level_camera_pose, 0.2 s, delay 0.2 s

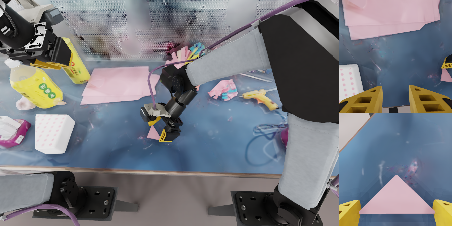R -52 428 233, -59 70 -40, -52 5 85, 70. L -270 201 299, 11 93 35, 99 -10 -4, 23. Camera 461, -1 81 59, 100 2 0
R487607308441570460448505585070 L433550325511593535599490496023

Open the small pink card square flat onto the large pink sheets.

R494598313433571479472501596067 L448560323530590530595469496022
